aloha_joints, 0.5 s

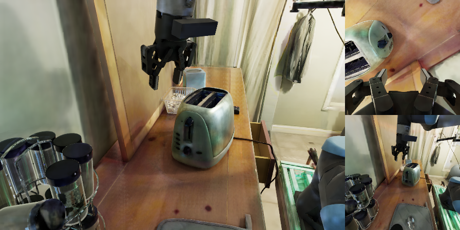R joints -192 -107 107 -103 -95 203, 436 27 282, 21 -13 -97, 57 82 1, 59. Camera 267 509 437, 27 -86 -44, -96 -29 -3
[-3.344, -1.866, 1.864, -1.799, -1.653, 3.541, 0.69]

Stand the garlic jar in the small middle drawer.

[-2.917, -1.669, 1.641, -1.678, -1.748, 4.087, 0.69]
